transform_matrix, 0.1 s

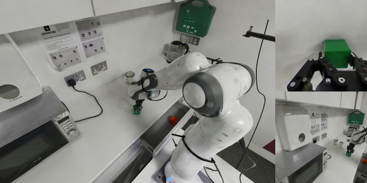R 438 -92 34, 13 17 -98, -79 62 0, 51. Camera -16 332 770, 54 -51 -67, -70 -72 -1
matrix: -0.603 -0.788 0.127 0.438 -0.769 0.616 0.169 -0.092 -0.211 0.005 -0.977 0.034; gripper: 0.051

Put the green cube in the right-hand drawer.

matrix: -0.603 -0.788 0.120 0.438 -0.770 0.615 0.168 -0.093 -0.207 0.009 -0.978 0.036; gripper: 0.011
